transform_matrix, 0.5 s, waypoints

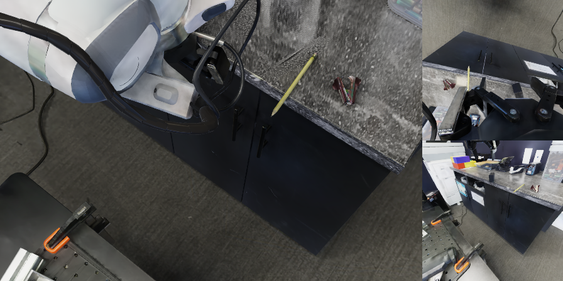R 581 97 185, 27 8 -96, -31 95 -1, 84. Camera 292 -200 733, 36 30 -88, 64 -77 0
matrix: -0.910 -0.314 0.269 0.581 -0.303 0.949 0.083 0.097 -0.282 -0.006 -0.959 0.185; gripper: 0.084

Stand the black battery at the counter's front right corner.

matrix: -0.716 -0.645 0.267 0.745 -0.605 0.764 0.223 0.233 -0.348 -0.002 -0.938 0.109
